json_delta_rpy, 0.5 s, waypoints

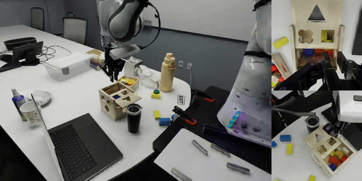R 534 155 232, 3 -2 -100, 11 99 -1, 21. Camera 4 610 602, 55 -64 -54, -76 -65 2

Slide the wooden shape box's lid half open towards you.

{"arm": {"position": {"x": -13.3, "y": 1.3, "z": 8.6}, "rotation": {"roll": 1.0, "pitch": 1.7, "yaw": 0.1}, "grip": 0.98}}
